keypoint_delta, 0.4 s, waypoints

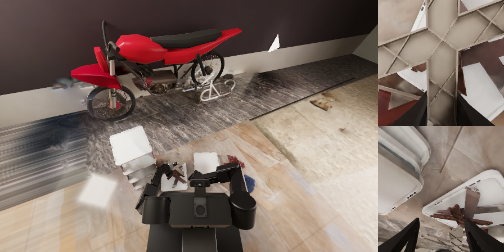R 60 1302 478, -22 92 34, -68 11 -73, 61. L -162 1310 534, 6 96 26, 57 18 -80, 31. Camera 1420, 2 77 64, 100 -2 0

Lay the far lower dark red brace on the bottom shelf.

R546455498497498508487498492 L493558490494496498526512446
